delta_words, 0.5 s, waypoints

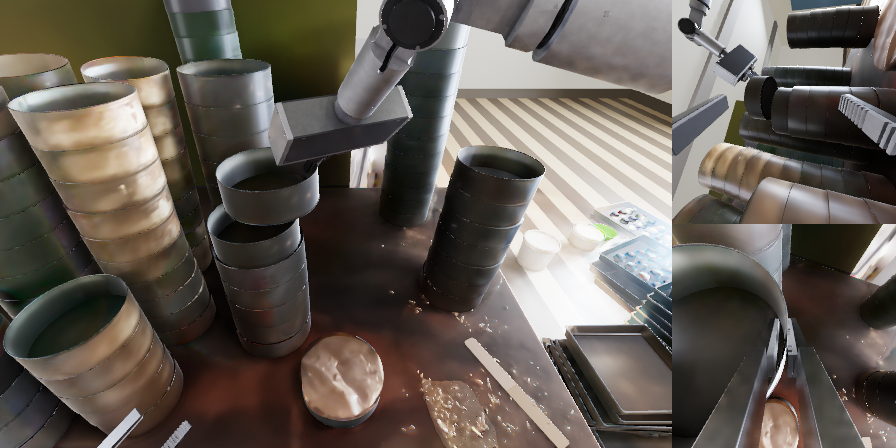R -38 252 466, -31 73 60, 89 1 45, 7. L -207 424 142, 59 -29 75, 18 96 23, 92. Base. Head -4 39. Camera 634, 0 63 78, 100 -1 0

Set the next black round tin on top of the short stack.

R left 38 down 27 away 5 tipaway 0 close 7 B500500500
